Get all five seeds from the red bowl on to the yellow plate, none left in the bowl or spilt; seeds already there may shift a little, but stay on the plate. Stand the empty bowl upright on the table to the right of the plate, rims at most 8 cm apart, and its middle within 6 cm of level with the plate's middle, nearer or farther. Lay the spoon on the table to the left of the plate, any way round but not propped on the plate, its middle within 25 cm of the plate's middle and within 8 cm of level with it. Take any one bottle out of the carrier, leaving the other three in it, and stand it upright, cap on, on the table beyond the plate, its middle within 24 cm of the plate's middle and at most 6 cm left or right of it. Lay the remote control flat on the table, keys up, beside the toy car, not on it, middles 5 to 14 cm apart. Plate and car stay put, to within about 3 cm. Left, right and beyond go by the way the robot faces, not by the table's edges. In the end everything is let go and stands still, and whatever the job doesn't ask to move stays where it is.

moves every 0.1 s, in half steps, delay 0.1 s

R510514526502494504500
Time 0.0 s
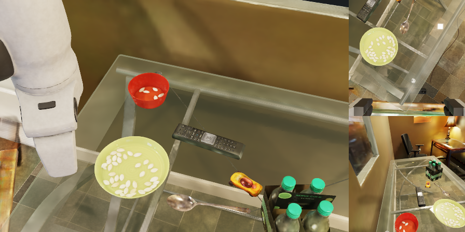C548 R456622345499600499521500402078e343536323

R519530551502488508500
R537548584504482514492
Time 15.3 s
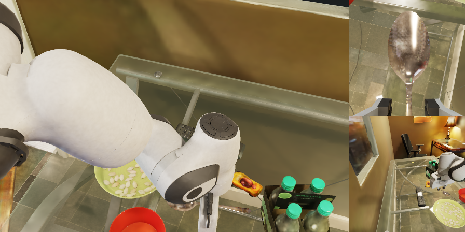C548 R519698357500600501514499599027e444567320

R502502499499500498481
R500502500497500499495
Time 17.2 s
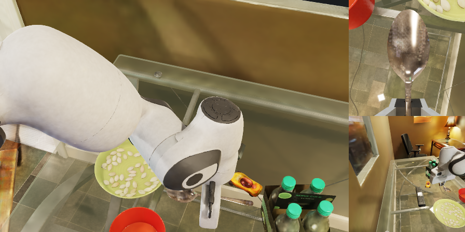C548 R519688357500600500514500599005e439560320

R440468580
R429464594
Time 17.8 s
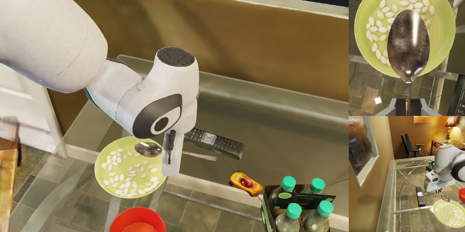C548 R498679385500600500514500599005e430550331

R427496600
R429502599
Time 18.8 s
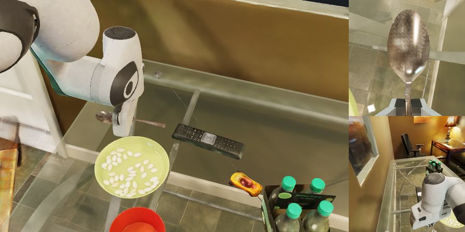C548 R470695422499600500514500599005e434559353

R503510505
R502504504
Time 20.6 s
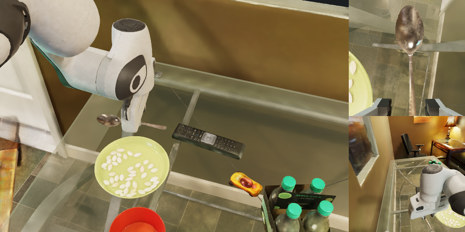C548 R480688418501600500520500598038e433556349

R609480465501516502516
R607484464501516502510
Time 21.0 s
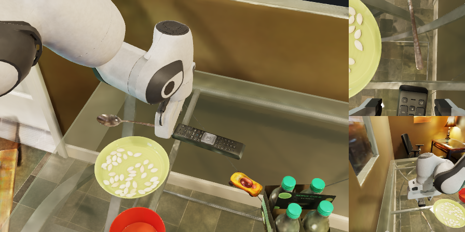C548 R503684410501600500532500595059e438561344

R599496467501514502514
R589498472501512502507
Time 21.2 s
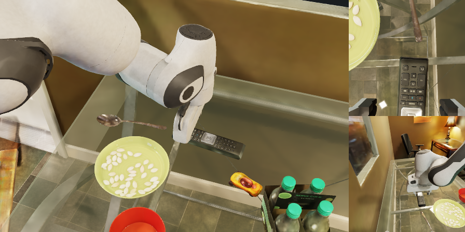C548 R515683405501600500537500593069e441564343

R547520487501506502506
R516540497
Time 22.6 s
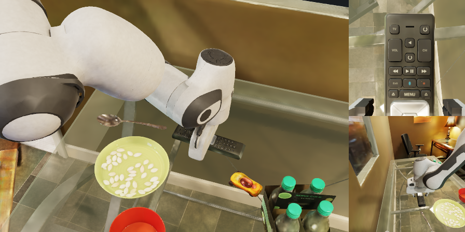C548 R523697404500600501541499591075e448577344

R504500500498500501460
R500502500498500501460
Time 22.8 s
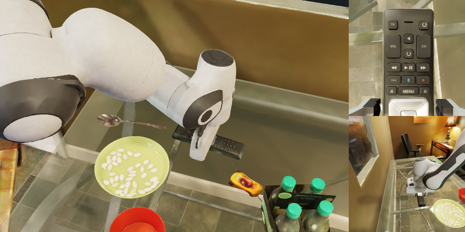C548 R523697404500600501541499591051e448577344

R503502501500500500460
R502502499500500500460
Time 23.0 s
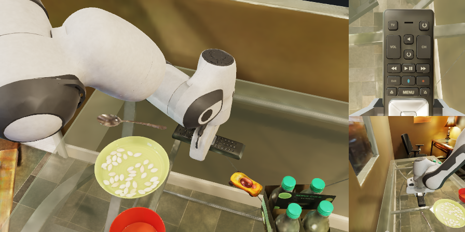C548 R523697404500600500541500591042e448577345

R500502500500500500460
R500480500
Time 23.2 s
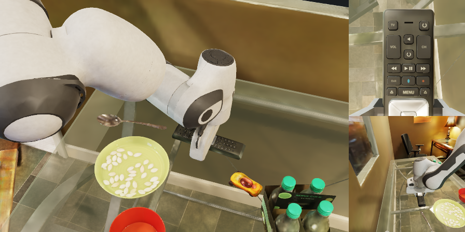C548 R523697404500600500541500591042e448577345

R500460500
R500444500
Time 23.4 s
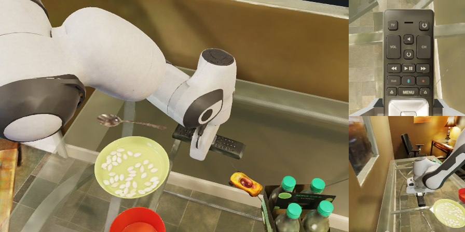C548 R524695404500600500541500591042e448575344

R497444497
R497472497
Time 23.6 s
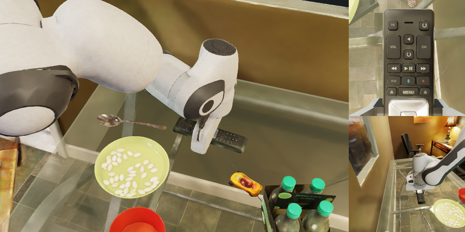C548 R524690404500600500541500591042e446573344

R497492497
hold
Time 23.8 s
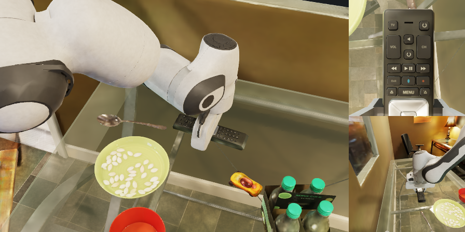C548 R523688404500600500541500591042e446571343

hold
R501496502
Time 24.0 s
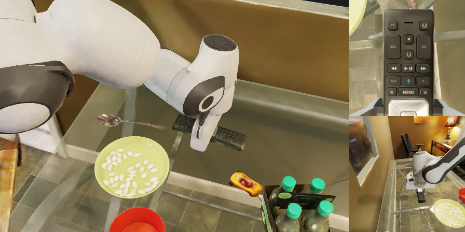C548 R523688403500600500541500591042e446571343

hold
hold
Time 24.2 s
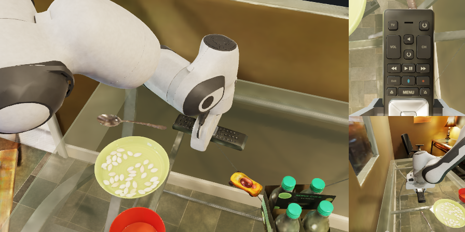C548 R523688404500600500541500591042e446571343

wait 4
R528500489
R559502479
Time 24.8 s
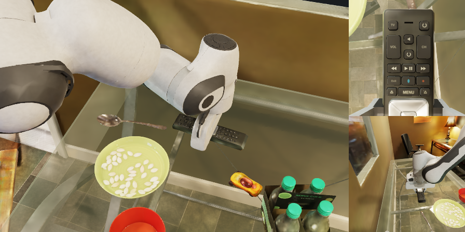C548 R524687403500600500541500591042e446572343

R600506469
R617510466
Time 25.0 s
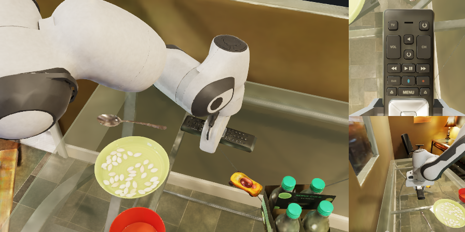C548 R531687400500600500541500591042e448575342

R606510473
R591510478
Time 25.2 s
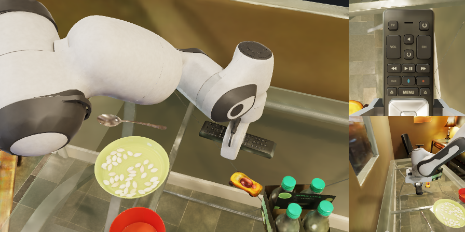C548 R543688396500600501541500591042e451583342

R548532493
R520552500
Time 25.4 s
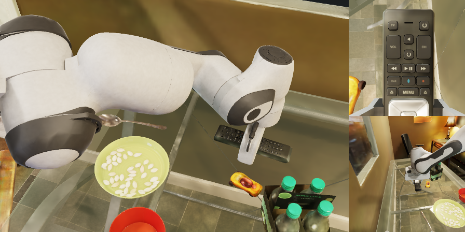C548 R551689394499600501541500591042e453590343

R500550504
R505528502
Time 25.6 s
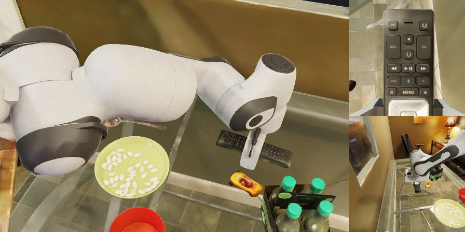C548 R551695394499600501541500591042e454595344

R506506499
hold
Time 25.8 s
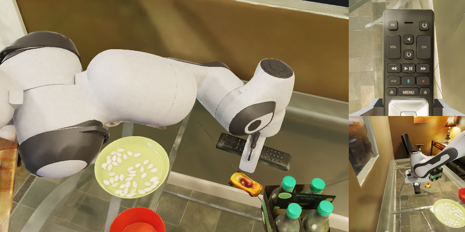C548 R552697394499600501541500591042e455597345

hold
hold
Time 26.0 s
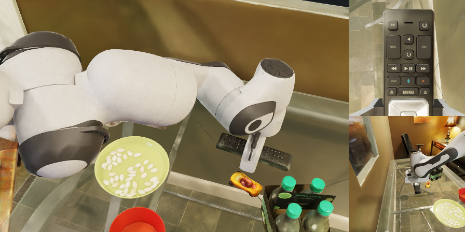C548 R552697394499600501541500591042e455597345

hold
hold
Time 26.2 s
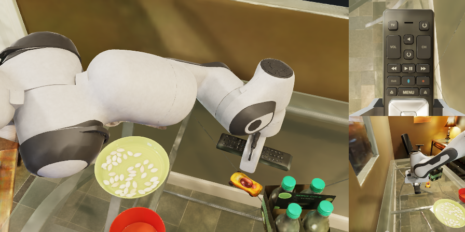C548 R552697394499600500541500591042e455597345

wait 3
R500500500500500500523
R500500500500500500523
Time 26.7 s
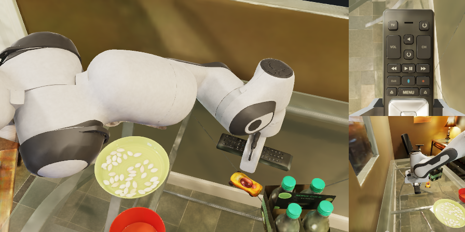C548 R552697394500600500541500591042e455598345

R500500500500500500522
R500500500500500500506
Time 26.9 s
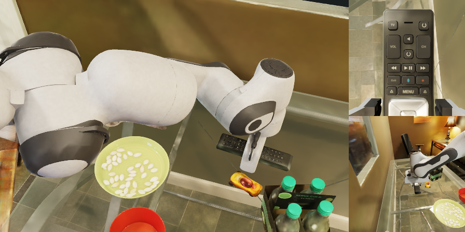C548 R552697394500600500541500591066e455598345

hold
hold
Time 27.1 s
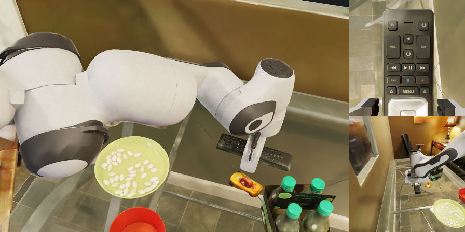C548 R552697394500600500541500591063e455598345

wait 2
R499470498500502500500
R500440496500504500500
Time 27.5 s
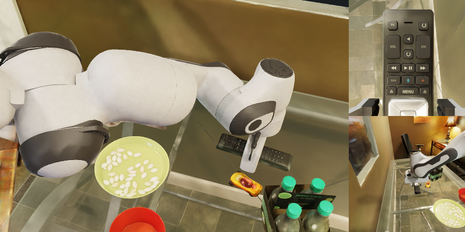C548 R552697394500600500541500591063e454597345

R499412461500528500500
R500412428501550502500
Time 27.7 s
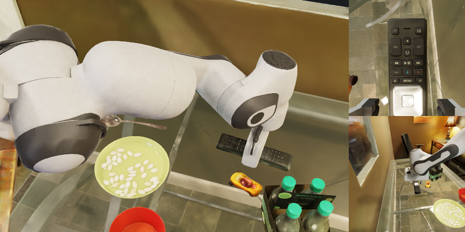C548 R553689393500600500546500589063e454592344

R502420400501560502493
R502420404502564499493
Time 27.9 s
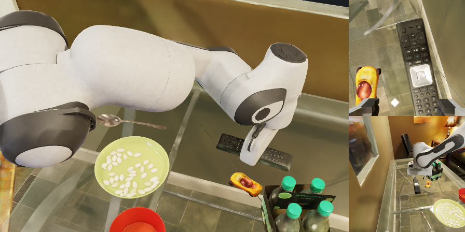C548 R554678381500600500568500573058e451582339

R501416411500564500493
R499416412500562500500
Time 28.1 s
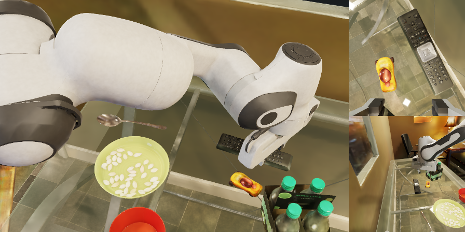C548 R555671373500600500581500559053e449577336

R502418409501562502492
R504420408503564501500
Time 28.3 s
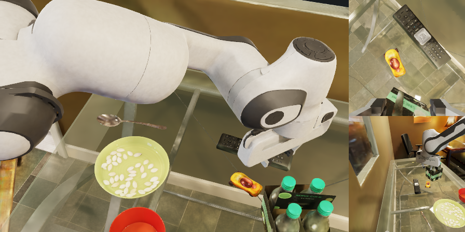C548 R555662364500600500593500538048e446570333

R503428420501556502495
R501438431500548500500
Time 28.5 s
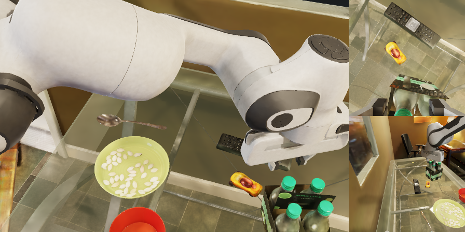C548 R556654354500600500599500515045e444566330

R498488468500526500500
R498530490500508500500
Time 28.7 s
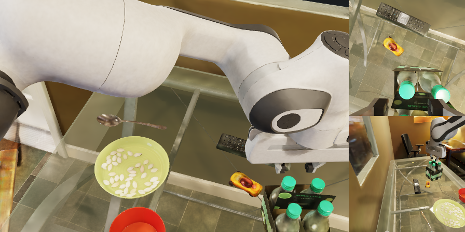C548 R556648347500600500600500500043e442564329

R497538503
R502512499
